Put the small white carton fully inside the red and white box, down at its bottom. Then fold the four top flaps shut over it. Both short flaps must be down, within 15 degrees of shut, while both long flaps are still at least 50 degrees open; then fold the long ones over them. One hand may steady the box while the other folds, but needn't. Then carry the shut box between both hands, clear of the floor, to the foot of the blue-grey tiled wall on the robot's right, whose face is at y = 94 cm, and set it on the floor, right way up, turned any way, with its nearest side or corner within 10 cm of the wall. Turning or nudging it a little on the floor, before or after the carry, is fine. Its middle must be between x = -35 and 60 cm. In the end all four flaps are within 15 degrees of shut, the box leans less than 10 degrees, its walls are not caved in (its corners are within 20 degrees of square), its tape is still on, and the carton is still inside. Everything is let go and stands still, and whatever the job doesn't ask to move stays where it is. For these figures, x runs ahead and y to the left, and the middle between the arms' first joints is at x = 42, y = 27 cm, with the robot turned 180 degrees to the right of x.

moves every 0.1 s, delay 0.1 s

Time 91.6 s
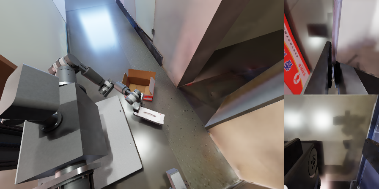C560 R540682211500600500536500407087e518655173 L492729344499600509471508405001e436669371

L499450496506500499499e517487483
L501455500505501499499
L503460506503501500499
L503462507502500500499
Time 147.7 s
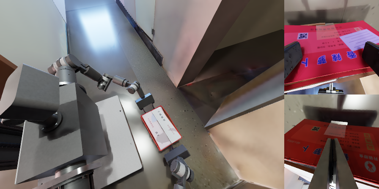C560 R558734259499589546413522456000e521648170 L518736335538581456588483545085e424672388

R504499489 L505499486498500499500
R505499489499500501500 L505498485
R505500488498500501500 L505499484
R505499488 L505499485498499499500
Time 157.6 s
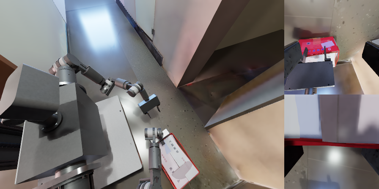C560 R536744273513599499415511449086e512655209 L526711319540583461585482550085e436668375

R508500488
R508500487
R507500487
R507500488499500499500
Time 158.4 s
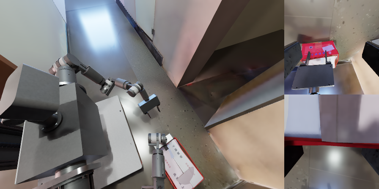C560 R542744264514599498415511449086e515655201 L526711319540583461585482550085e436668375

R508500488e499504492
R507501488
R507501487499500500500
R507500488
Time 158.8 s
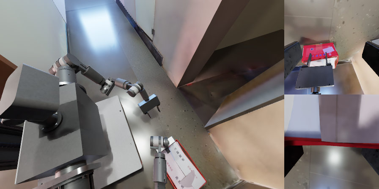C560 R545744259514599497415511449086e515656197 L526711319540583461585482550085e436668375

R507500488
R504500493
R498494504
R494488511
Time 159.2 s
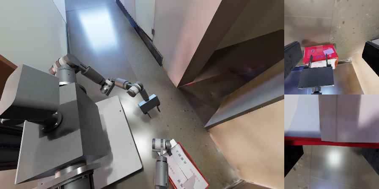C560 R547744255514599497415511449086e516656195 L526711319540583461585482550085e436668375

R493481512
R493475511
R493473512
R494474512e500497510
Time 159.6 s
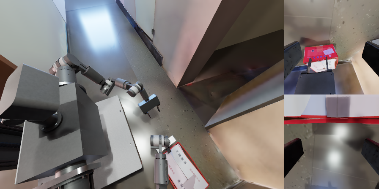C560 R544735260514599497415511449086e517654198 L526711319540583461585482550085e436668375

R493464512e501495511
R492454512
R493451512
R493452513
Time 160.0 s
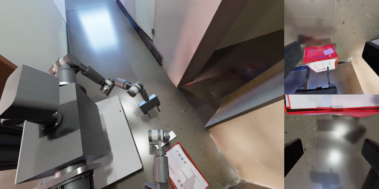C560 R541716266514599497415510449086e519650202 L526711319540583461585482550085e436668375

R496473508e500494512
R499494502e496503505
hold
hold
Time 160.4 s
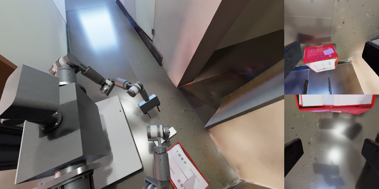C560 R539709268514599497415511449086e519647206 L526711319540583461585482550085e436668375

hold
hold
hold
hold
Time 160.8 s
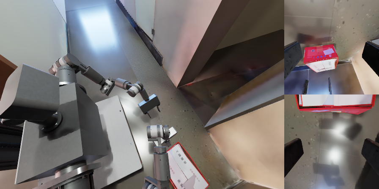C560 R539709268514599497415511449086e519647205 L526711319540583461585482550085e436668375

hold
hold
hold
hold
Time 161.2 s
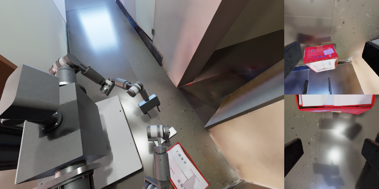C560 R539709268514599497415511449086e519647205 L526711319540583461585482550085e436668375

hold
hold
hold
hold
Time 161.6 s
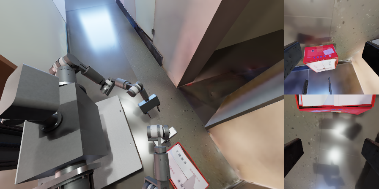C560 R539709268514599497415511449086e519647205 L526711319540583461585482550085e436668375

done
